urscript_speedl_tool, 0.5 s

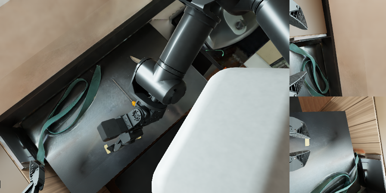R -130 800 36, -57 77 -29, -44 1 90, 27. L -356 654 -38, -38 60 71, 88 0 47, 92. Camera 877, 0 97 24, 100 0 0

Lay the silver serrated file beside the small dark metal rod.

speedl(in_tool([-0.302, 0.299, -0.177, -0.55, -0.66, 0.89]), a=5) # right
rq_move(182) # right
speedl(in_tool([0.000, 0.000, 0.000, 0.00, 0.00, 0.00]), a=5) # left
rq_move(0) # left
